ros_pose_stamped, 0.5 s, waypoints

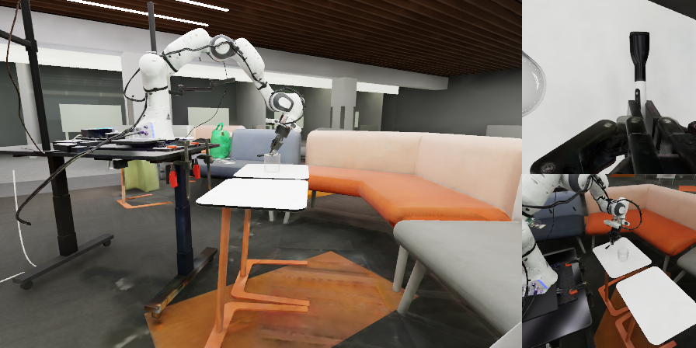R 500 280 73, -41 -21 -89, -47 88 1, 10. Camera 859 -1233 256, -26 95 -19, 96 27 0
pose: {position: {x: 0.5002, y: 0.2797, z: 0.0727}, orientation: {x: 0.239, y: -0.941, z: 0.052, w: 0.232}}
gripper: {position: 0.0100}

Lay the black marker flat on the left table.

pose: {position: {x: 0.5125, y: 0.2825, z: 0.0152}, orientation: {x: 0.239, y: -0.937, z: 0.064, w: 0.246}}
gripper: {position: 0.0000}
